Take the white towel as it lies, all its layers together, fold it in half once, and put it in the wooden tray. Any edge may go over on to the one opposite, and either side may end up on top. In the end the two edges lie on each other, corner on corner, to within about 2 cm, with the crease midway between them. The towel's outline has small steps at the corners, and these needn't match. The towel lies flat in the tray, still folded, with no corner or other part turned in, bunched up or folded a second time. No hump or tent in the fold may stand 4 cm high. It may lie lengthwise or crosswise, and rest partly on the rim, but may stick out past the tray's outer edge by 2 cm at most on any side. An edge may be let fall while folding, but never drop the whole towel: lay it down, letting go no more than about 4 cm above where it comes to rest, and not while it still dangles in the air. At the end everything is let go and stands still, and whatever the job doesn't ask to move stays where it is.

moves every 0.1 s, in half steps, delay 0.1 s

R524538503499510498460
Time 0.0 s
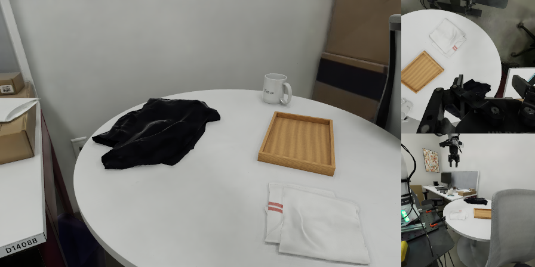C528 R527482339489599498413489452087e596404238

R549576503499518498460
R573612505499528496460
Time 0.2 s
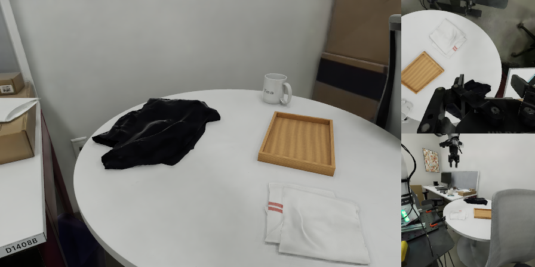C528 R528485339489599497412489454075e596404238

R587634507501532496460
R592638505503534495462
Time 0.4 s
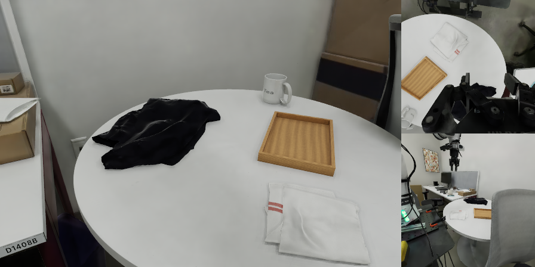C528 R533494340490599496409489460056e596404238

R592638505504534494471
R590636504504534494481
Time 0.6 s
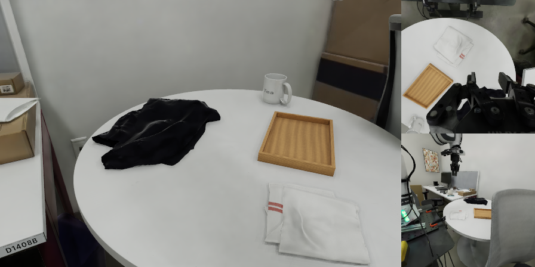C528 R538502340491599497407490466042e596404238

R588636505504534494490
R586638505504536494500
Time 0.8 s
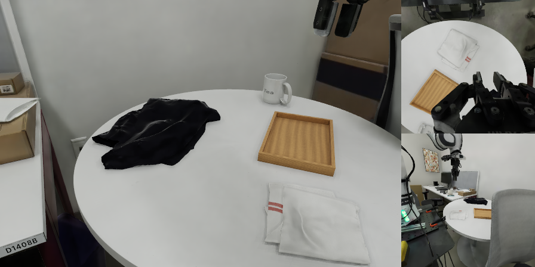C528 R546514340491600498404491475027e594404239

R587638507504536492500
R584640506502534493500
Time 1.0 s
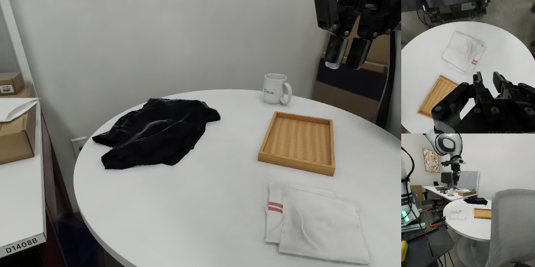C528 R552524340492600499402492484027e593403242

R582642506502534493500
R578644508500534494500
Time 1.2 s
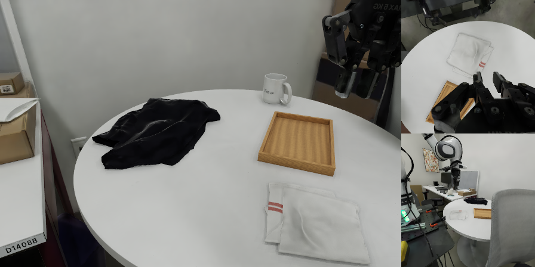C528 R557534340493600500401493492027e591403247

R577648508500534494500
R570650508499534492500
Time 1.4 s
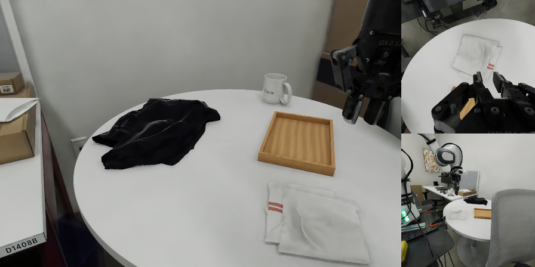C528 R563545341494600500400494500027e588402256

R568654509499534492500
R559658508499534492500
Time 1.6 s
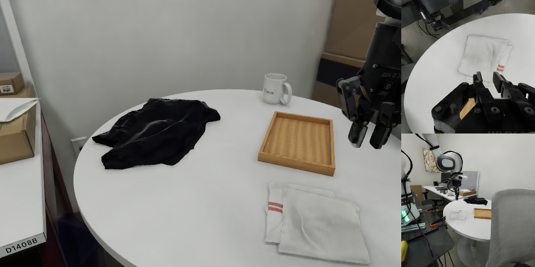C528 R566552341495600500400495506027e586403264

R553662508498534494500
R540654508498534494500
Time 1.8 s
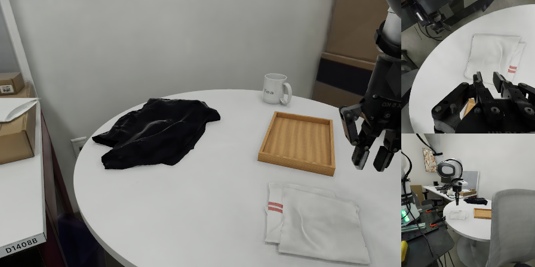C528 R571566341498600501401498516027e583406279

R529644511498534494500
R513600515499526496500
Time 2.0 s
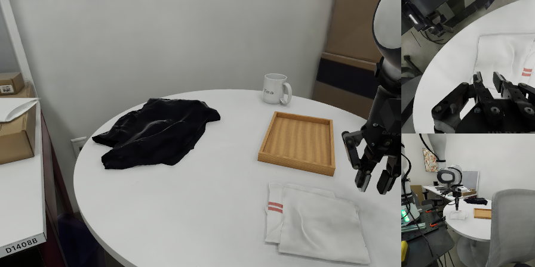C528 R575576340499600500403499524027e581411292

R505562515499516498500
R499528515502510499500
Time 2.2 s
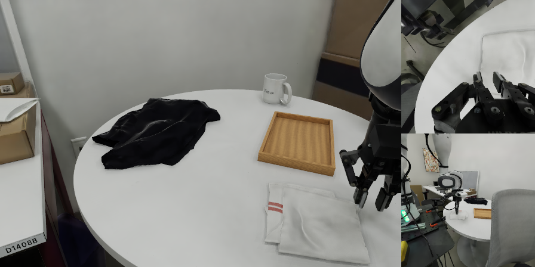C528 R576583340500600499404501528027e579416299

R496506514503506501500
R495498510504506501500
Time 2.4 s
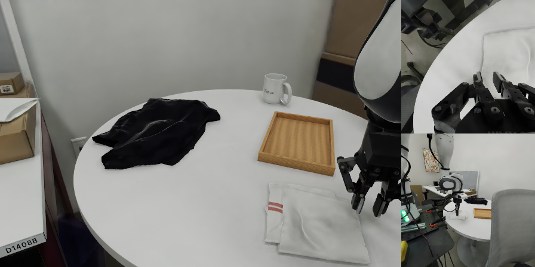C528 R576584341500600499404501528027e579417302

R496496506503506501500
R497498503
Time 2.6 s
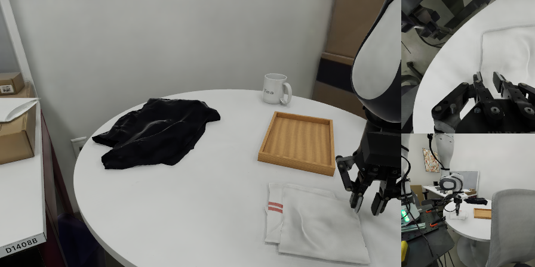C528 R575584342500600499404501529027e579417302

hold
hold
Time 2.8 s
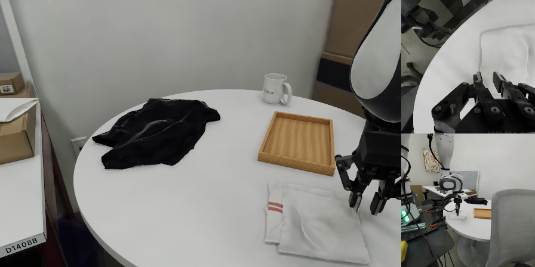C528 R575584342500600500405500530027e579417302

hold
hold
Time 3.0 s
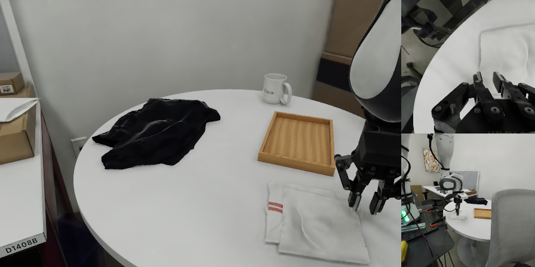C528 R575584342500600500405500531027e579417302

hold
hold
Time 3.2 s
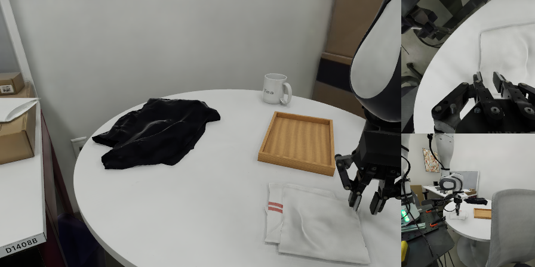C528 R575584342500600500405500531027e579417302

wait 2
R503514497
R507532496500498500500
R509544495500496500500
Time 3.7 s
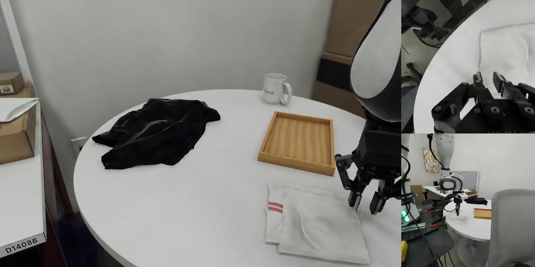C528 R575584342500600500405500531027e579418303

R508554493
R505552496500494500500
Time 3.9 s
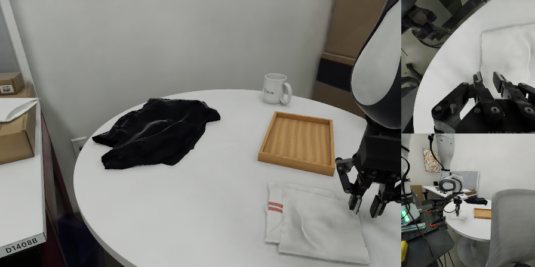C528 R576587341500600500405500532027e579420305

R503548501500492500500
R503540503500492500500
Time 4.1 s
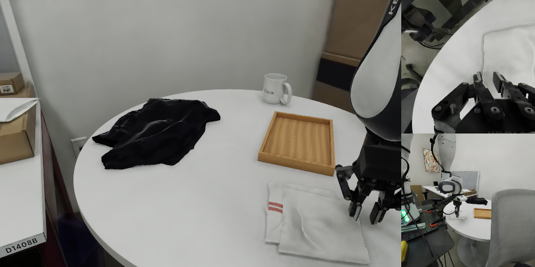C528 R576590341500600500405500532027e579422308

R504534505500492500500
R504528505500492500500
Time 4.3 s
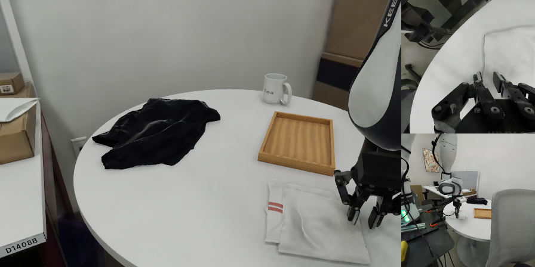C528 R576592341500600501405500532027e579424310

R503524503500492500500
R503520503500492500500
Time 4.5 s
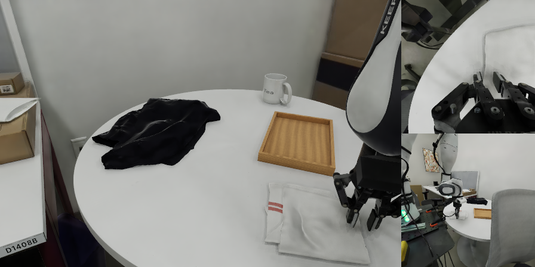C528 R576593341500600501405500532027e579426312

R503518501500492500500
R503516501498492501500
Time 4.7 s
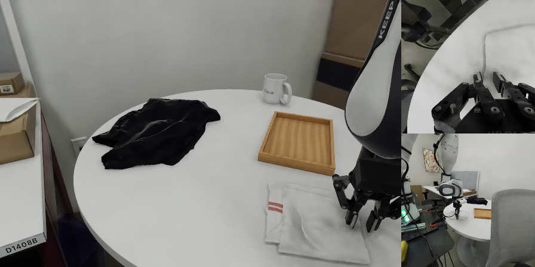C528 R576594341500600501405499532027e579426313

R503514501498492501500
R503514501498492501472
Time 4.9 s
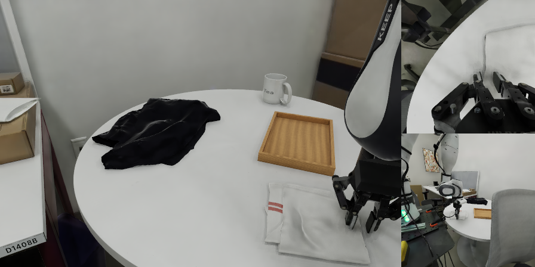C528 R576594341500600501405499532027e579426313

R503514501497492499472
R504514501497492499475
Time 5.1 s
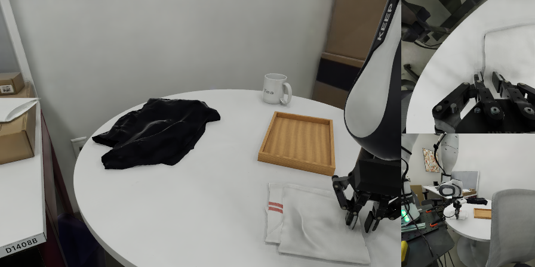C528 R575594341499600501405499532020e579426313

R509516497497492499485
R503516497497492499490
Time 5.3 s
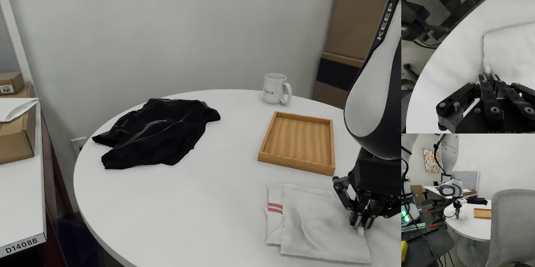C528 R575594342499600501405499532009e579426313

R503516497497492499490
R505514496497494499490
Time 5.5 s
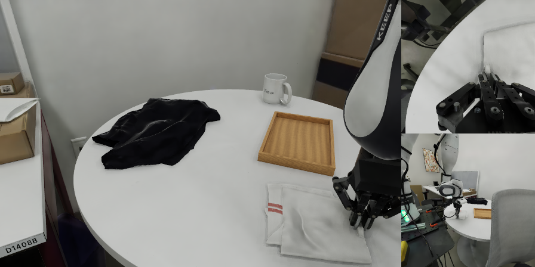C528 R575594342499600501405499531009e579427313

R505514496
R505514496
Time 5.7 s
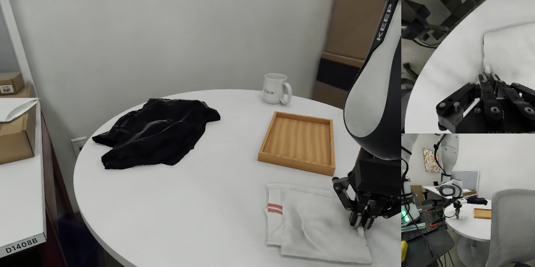C528 R575594342499600501405499531009e579427313

R505514496
R505514496
R505514496
R505514496
R505514496
R505514496
R505514496
R505514496
R496490499496496493490
R486468503493496485490
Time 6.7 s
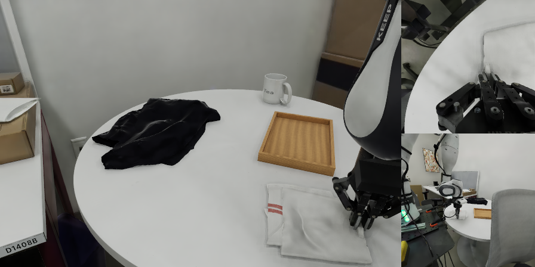C528 R575594342500600501405499530009e578427313

R466436507491496480490
R447408513492500475490
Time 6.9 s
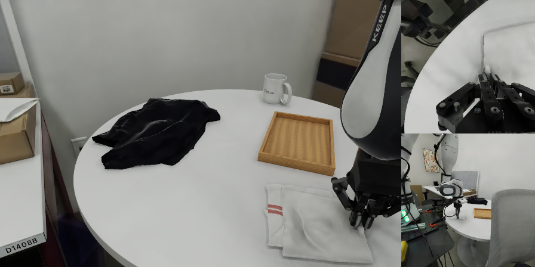C528 R576593342505600499404505527009e572425310

R420390518492504477490
R400382516493506479490
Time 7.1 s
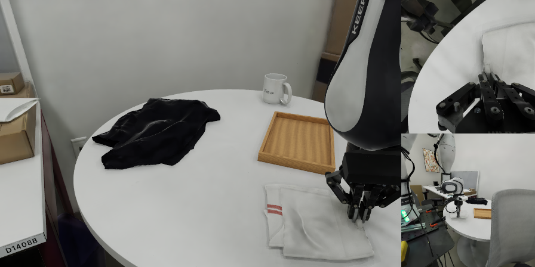C528 R573589344511599498404511526009e565423304

R387398516494508481490
R386416517493508479490
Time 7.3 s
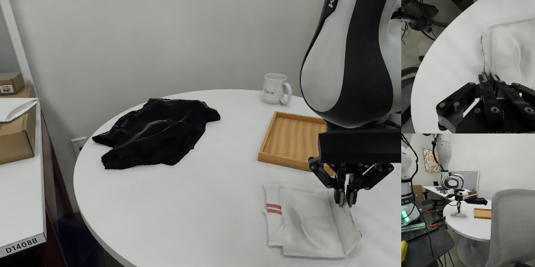C528 R563580346518598496405518525009e557418293

R391456521493508479490
R395488526492506475490
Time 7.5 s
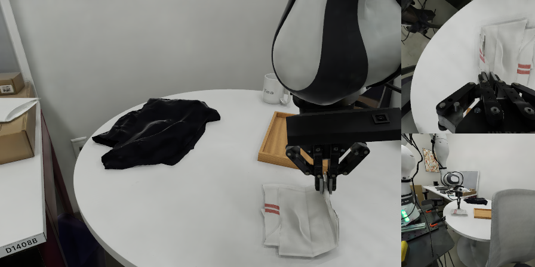C528 R556577347521598495406521526009e554417288

R406524529493506473490
R415556530492504471490
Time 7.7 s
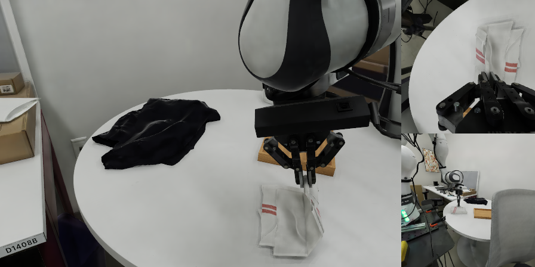C528 R546575349525596493407526526009e549419287

R435572526494504468490
R448578521494504468490
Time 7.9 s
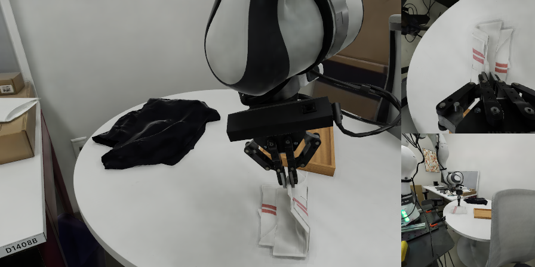C528 R542578351530595491408531525009e545423288

R470558516496506476490
R487536511497506484490
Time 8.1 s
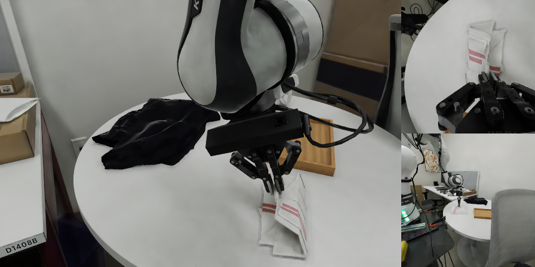C528 R538583352536593490410537524009e538429290

R493512504497506492519
R494494500499508496519
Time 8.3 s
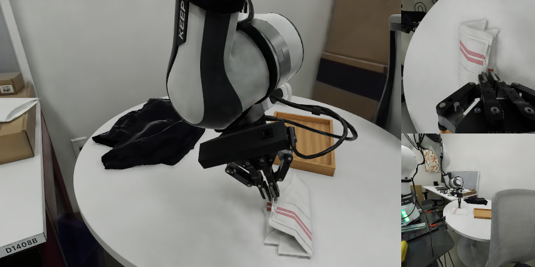C528 R538588353540591490412542523009e534434291

R492486494497508499518
R492484494498508501510
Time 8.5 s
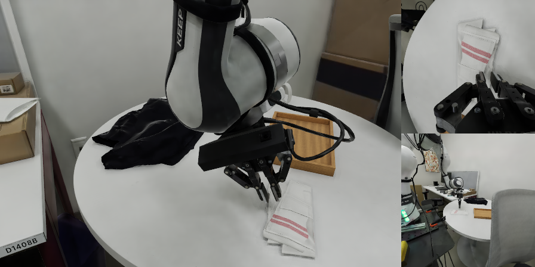C528 R538588354541591490412542523026e533435291

R492486494500506500500
R496488495
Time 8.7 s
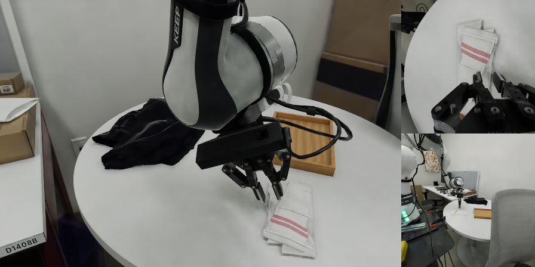C528 R537587354541591489413542525027e533435291

R498490494
R498492494
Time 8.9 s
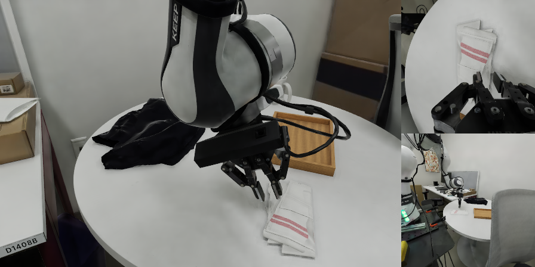C528 R537587354541591489413542526027e534435291

R500494494
R500496494
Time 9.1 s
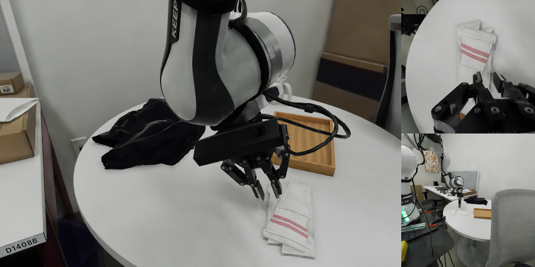C528 R537586354541591489413542526027e534434291

R502500493
R504500494
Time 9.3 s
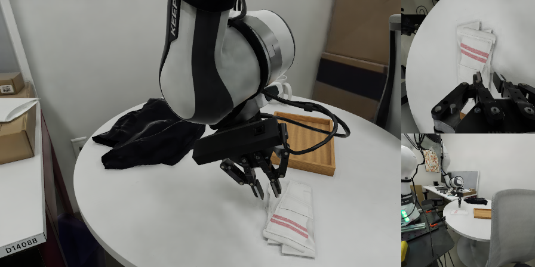C528 R536586353541591489413542526027e534434291

R503502497
hold
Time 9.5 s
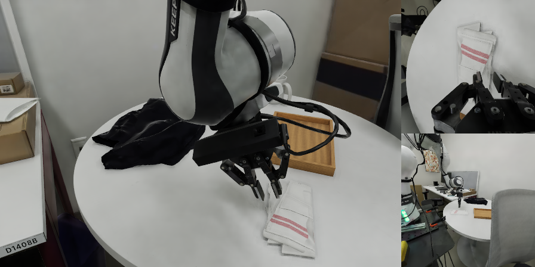C528 R537586353541590488413543526027e534434290

hold
hold
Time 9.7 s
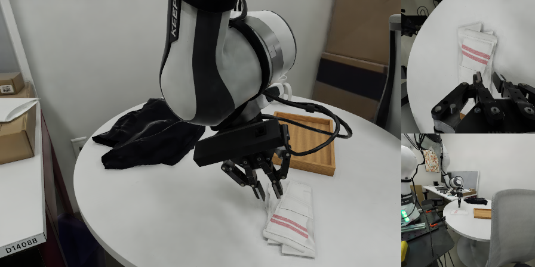C528 R537586353541590488413543526027e534434290

hold
R497516505
R497532509
R497542511501500502500
R496550512
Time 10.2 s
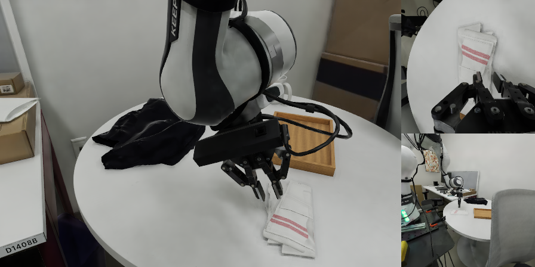C528 R537587352541591488413542526027e534434291

R496550514
R496548514
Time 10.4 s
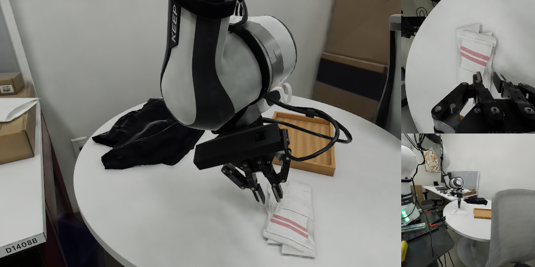C528 R537589352540591488413542527027e533435291

R495542516
R493538517
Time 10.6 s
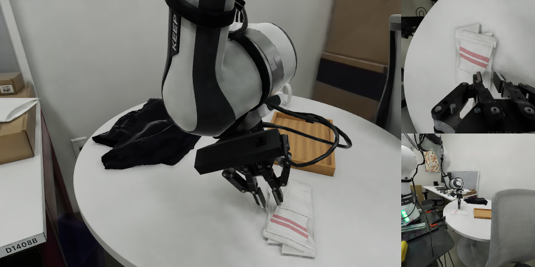C528 R537590352541591488413542527027e532436292

R491536518
R491534518
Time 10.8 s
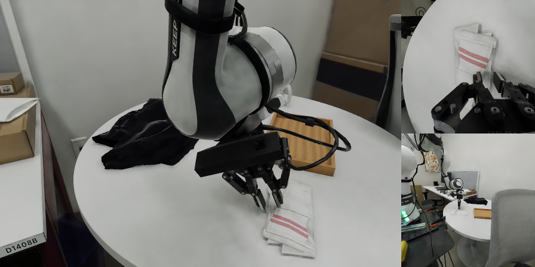C528 R537591352541591488414542527027e532437292

R492532515
R492530515
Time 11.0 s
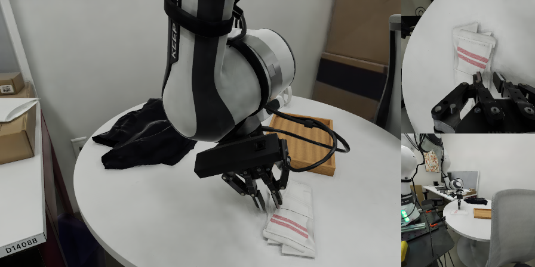C528 R537592352541591488414542527027e532438292

R492528515499498503489
R492526515499498503489
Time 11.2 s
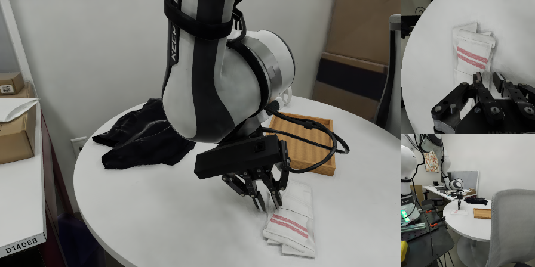C528 R537592352541591488414542527025e532438292

R492526515499498503491
R494526515
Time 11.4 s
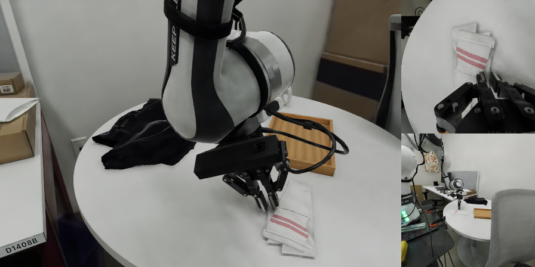C528 R537593352540591488413542527016e532438293

R496524514
R497518511
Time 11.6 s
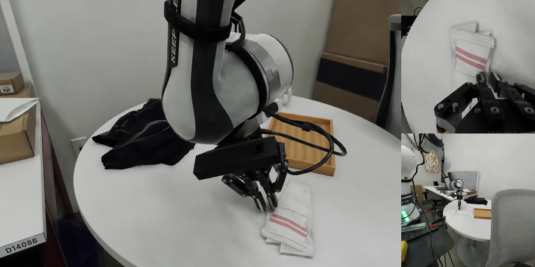C528 R537594353540591488413542527016e532439294

R497512509500498500483
R497512509500498500483
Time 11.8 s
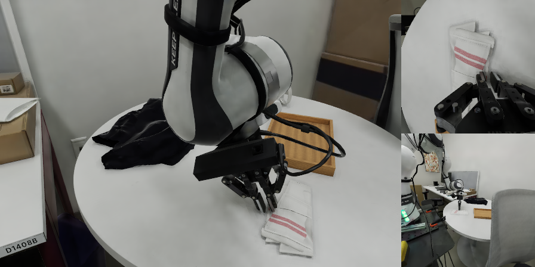C528 R537594353540591487413542527014e532439294

R497512509500498500486
R496510506500498500489
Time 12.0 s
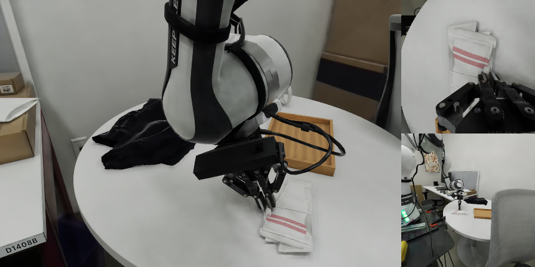C528 R537594353540591487413542527010e532439294

R496510506500498500489
R496510506500498500489
